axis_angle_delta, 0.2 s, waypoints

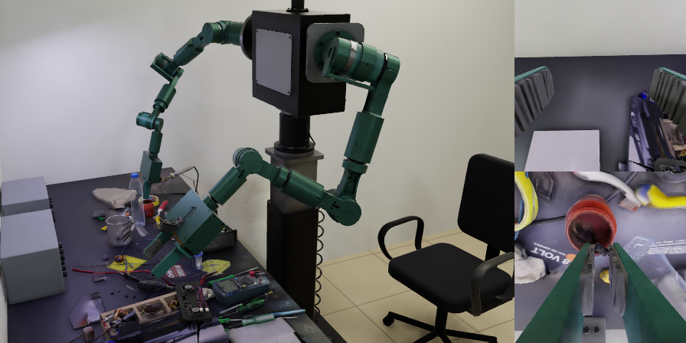R 375 -520 95, 25 -1 -97, 2 100 0, 12. L 566 452 343, 76 -1 -65, -2 -100 -1, 80. Base. Camera 773 1423 900, -39 -85 -34, -91 42 0

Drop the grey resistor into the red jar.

right position: 0.1 -0.4 0.0; rotation: 0.33 0.85 -0.42 0.1; gripper: 0.0
left rotation: 0.01 -0.37 -0.93 0.1
